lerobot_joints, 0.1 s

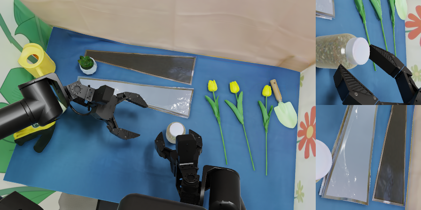R joints 9 -18 30 -147 -67 65 -68, 324 -16 94, 67 26 -70, 28 -96 -8, 90. L joints -57 72 -81 -112 44 2 -47, 340 93 112, -5 -84 -54, -100 7 -2, 93. Camera 154 12 1011, 27 5 -96, 18 -98 0
{"right_j1.pos": 8.6, "right_j2.pos": -17.8, "right_j3.pos": 29.9, "right_j4.pos": -147.1, "right_j5.pos": -66.7, "right_j6.pos": 64.9, "right_j7.pos": -67.8, "right_grip.pos": 84, "left_j1.pos": -57.3, "left_j2.pos": 72.4, "left_j3.pos": -81.0, "left_j4.pos": -112.3, "left_j5.pos": 44.0, "left_j6.pos": 1.9, "left_j7.pos": -47.1, "left_grip.pos": 86}

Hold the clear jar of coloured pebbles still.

{"right_j1.pos": 1.1, "right_j2.pos": -10.0, "right_j3.pos": 21.7, "right_j4.pos": -138.4, "right_j5.pos": -92.4, "right_j6.pos": 73.2, "right_j7.pos": -85.1, "right_grip.pos": 83, "left_j1.pos": -56.6, "left_j2.pos": 69.4, "left_j3.pos": -81.7, "left_j4.pos": -112.1, "left_j5.pos": 43.0, "left_j6.pos": 3.3, "left_j7.pos": -44.6, "left_grip.pos": 86}
